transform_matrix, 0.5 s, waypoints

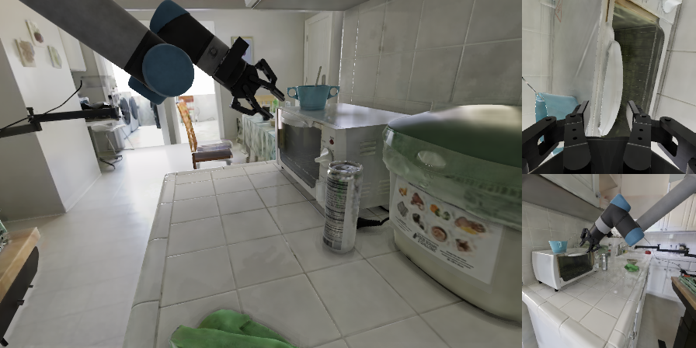R 718 103 230, 75 -17 -64, -65 -1 -76, 43. Camera 411 -460 305, 40 84 -37, 90 -44 -4
matrix: -0.127 -0.648 0.751 0.718 -0.985 -0.005 -0.171 0.103 0.115 -0.761 -0.638 0.230; gripper: 0.043

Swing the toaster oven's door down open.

matrix: -0.179 -0.620 0.764 0.713 -0.983 0.090 -0.157 0.099 0.029 -0.779 -0.626 0.227
